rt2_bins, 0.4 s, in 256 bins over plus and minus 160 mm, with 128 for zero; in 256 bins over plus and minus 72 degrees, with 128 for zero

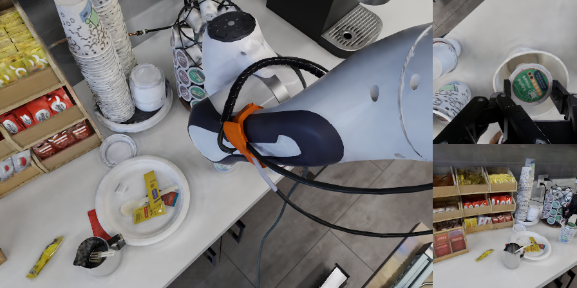R 546 -11 127, -2 -1 -100, 59 80 -2, 50. Camera 294 238 805, 35 -29 -89, -65 -76 0

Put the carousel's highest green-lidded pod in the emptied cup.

0 128 128 128 128 128 128 142
